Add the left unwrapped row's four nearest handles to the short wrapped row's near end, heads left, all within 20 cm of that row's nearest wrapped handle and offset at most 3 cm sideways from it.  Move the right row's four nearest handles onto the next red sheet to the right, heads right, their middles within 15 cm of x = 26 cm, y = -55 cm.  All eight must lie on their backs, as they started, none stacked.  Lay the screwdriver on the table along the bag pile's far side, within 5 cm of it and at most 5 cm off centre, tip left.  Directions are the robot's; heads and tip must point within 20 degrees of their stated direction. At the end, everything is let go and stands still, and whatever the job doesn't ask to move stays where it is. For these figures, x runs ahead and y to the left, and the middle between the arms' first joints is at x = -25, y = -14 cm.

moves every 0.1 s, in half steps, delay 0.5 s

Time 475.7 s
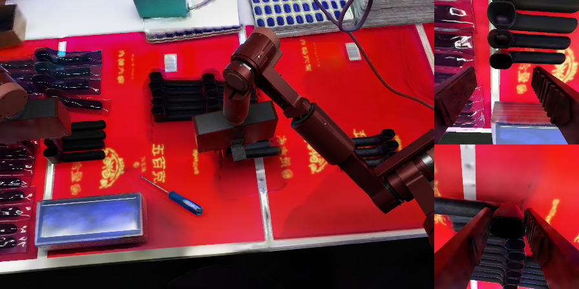C566 R508723339500600499402500480032e581691306 L404720340499600500599501514056e358684274

R622502476500612500490 L595502440500472500500e543512514
R620502478500610500490e631500491 L593500446500472500500
R624502483500610500490 L593500450500472500500
R626502487500610500490 L594500460500472500500
R623502491498610500490e609494465 L595500470500472500500e558496527
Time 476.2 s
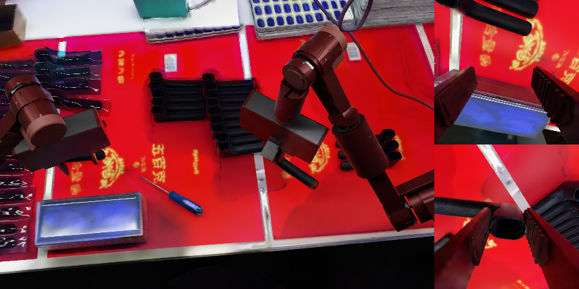C566 R533718335499600500421500561032e593699299 L427718327499600500592501539056e371690277

R625500499498610500490e600492460 L594500484500472500500e553484533
R624500505500610498490 L589500498500472500500
R618510506500608498490 L588504504500472500490
R610516507500604500490 L584508505500474500490
R586526505500578500490e564492451 L568510504502480498500e538484519
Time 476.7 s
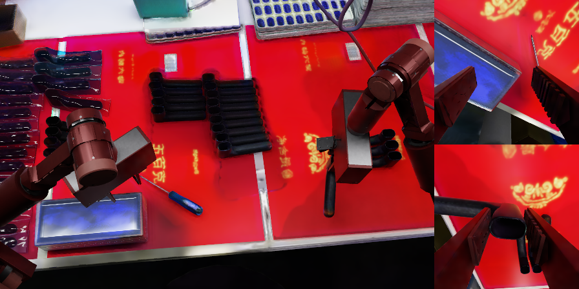C566 R565719331499600500517500599032e619703291 L452718314499600500577500564056e387695281

R562534503500556500490e566486457 L552512502502484498500e521480518
R536526501498530500490 L528510504500490500500
R516516499498512500490 L514506501
R504506498 L506502501
Re516490499 Le497492506
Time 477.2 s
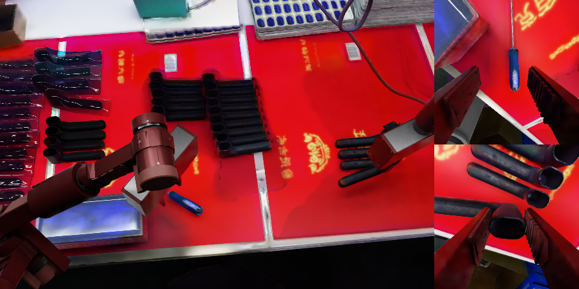C566 R595721332500600500592500540032e636704278 L475720314499600500558500582047e403693286

Re516490499 Le496492506
hold
hold
hold
hold
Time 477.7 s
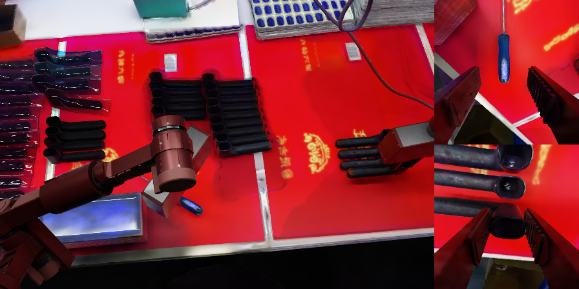C566 R602726332500600499598500519032e645702273 L481722314500600500552500585047e406691288

hold
R500504502 L498500498500498500487
R500508502 L498500496500498500487
R498520502 L498504496
R500530502502498500490e529488486 L499508494e489492507
R500530500e533484485 L500524496e484496503
R504526500 L498538500
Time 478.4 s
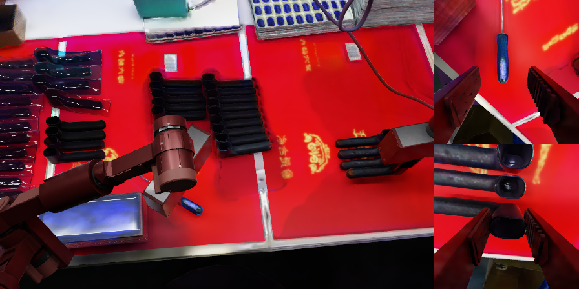C566 R602726332500600499598500519032e646701273 L481721315500600501552500585043e406690289

R500514500 L498554498
R500504498 L498564498
R500500500500500500525e516486503 L498560500
R500500500500500500525e520484504 L498548500
R502498500500500500510 L498530498
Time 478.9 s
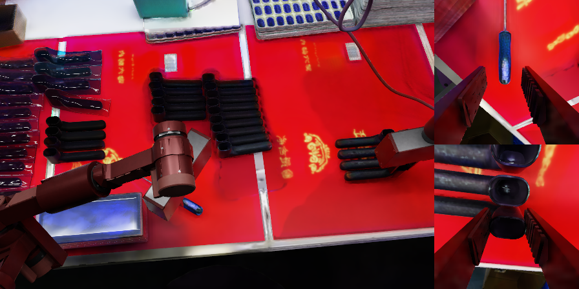C566 R602732333500600500598500520032e651699270 L481725313500600500552500586035e404690289

L498514498
R500490500 L500504500
R500478500
R500458500e518472526 L500500500500500502475
R500442500e519464534 L500500500500500502475
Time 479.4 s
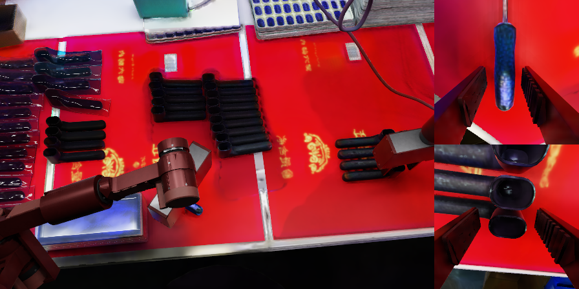C566 R602733333500600500598500520056e653698270 L481738313500600500552500586035e401694285

R504436502 L500500500500500500488
R502438502 L500500500500500500488
R500452500500500500536 L500498500500500500488
R500468500500500500536e522464520 L500494502
R500484500500500500515e533462511 L502474504
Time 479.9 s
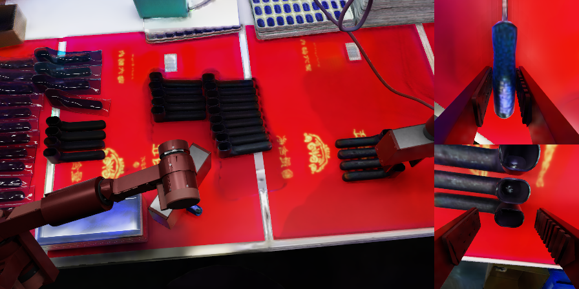C566 R602726333499600500598501520056e654695274 L480740313500600500552500586022e400694284

R504492502 L503454508
L502434528
L498422544
Re522476500 L491436561500498500490
Re526472500 L484454569500496500490
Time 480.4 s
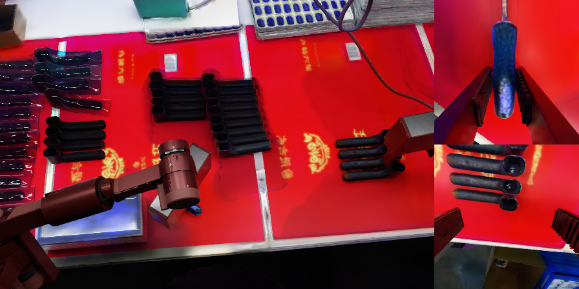C566 R602715333500600500598500520092e655689280 L480739313499600500552500586022e401694285

L454476544500480500490e480492504
L428490522500468500490
L396500501500454500490
L374500491502444500490
Re516482499 L375514487500446500490
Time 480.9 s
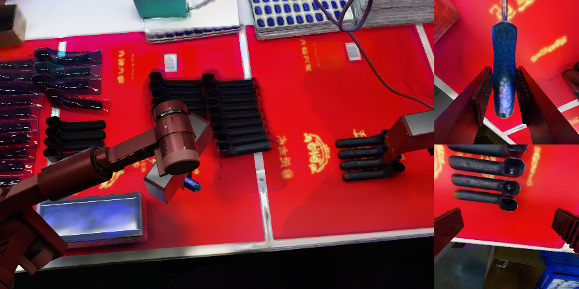C566 R602714333500600500598500520092e659685281 L479723324499600500551500586022e403686291

Re516482499 L381524488500450500490
L414540491500464500490
L444554495500476500490
L474546496498488500490e499534462
L494530497e518530473
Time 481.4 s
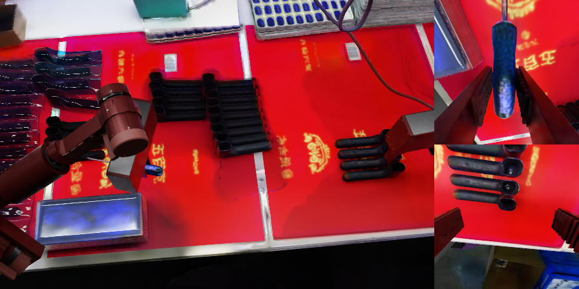C566 R602714333500600500598500520092e660684281 L455721327499600500514500599022e389690286

L502514498
hold
hold
hold
hold
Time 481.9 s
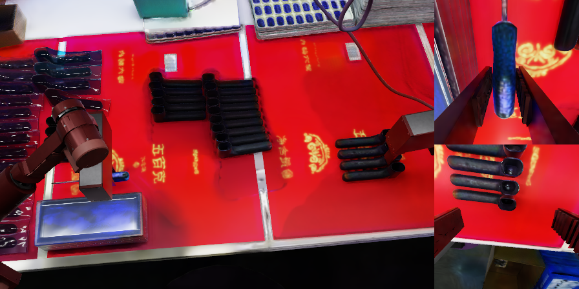C566 R602714333500600500598500520092e661682281 L438731326499600500490500599022e378697274

hold
L500504500
L500508500
L500520502
L500532502e512522479
L500532500e518524475
L502528498
L500514498
L500504498
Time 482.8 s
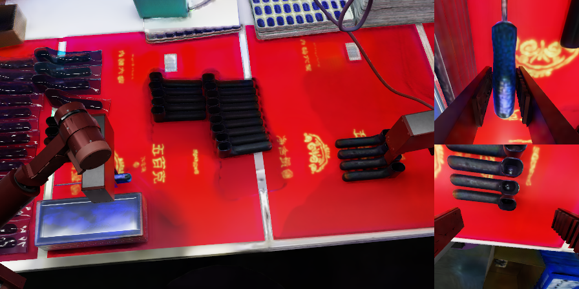C566 R602714333500600500598500520092e662682281 L439733326500600500490500599022e380700272

L500500500502500500514e511508493
L500500500502500500511e511508493
hold
hold
hold
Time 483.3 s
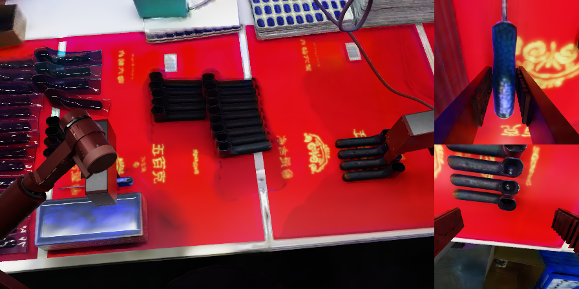C566 R602714333500600500598500520092e662682281 L438739326500600500490500599022e381703268

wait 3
L500484500
L500468500
L502442502e524494522
L502420502e529486533
L504412502
L502412502
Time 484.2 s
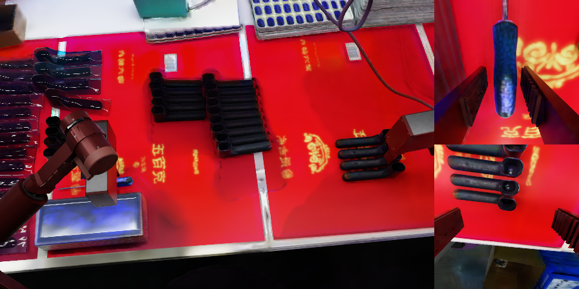C566 R602714333500600500598500520092e662682281 L438739326499600500490499599033e383704268

L502434500500502500540
L502456502500502500540
L500478500500500500538
L500492500500500500519
L500498500500500500505e488492505
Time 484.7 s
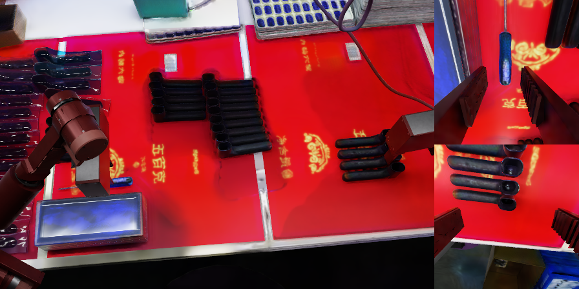C566 R602714333500600500598500520092e662682281 L438722326499600500489500599033e387701274

Le488492503
hold
hold
hold
hold
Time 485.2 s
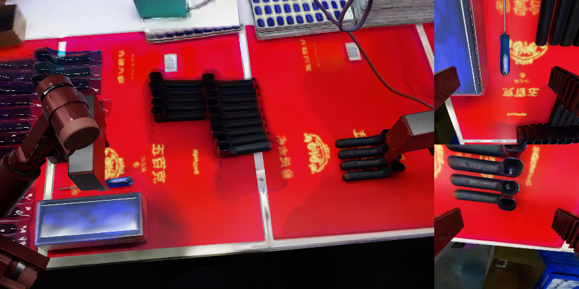C566 R602714333500600500598500520092e662682281 L438714326499600500490500599092e389697279

hold
hold
hold
hold
hold
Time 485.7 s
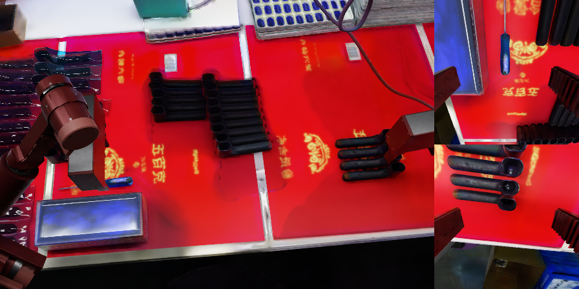C566 R602714333500600500598500520092e662682281 L438713326499600500490500599092e388696280

hold
hold
hold
hold
hold
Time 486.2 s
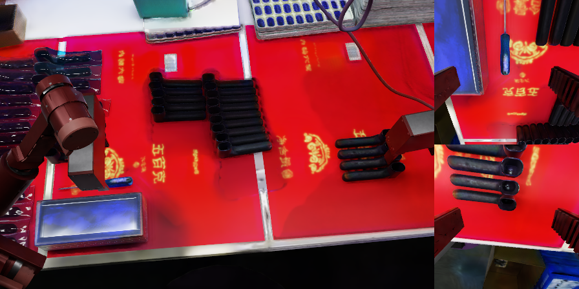C566 R602714333500600500598500520092e662682281 L438713326499600500490500599092e388696280

done
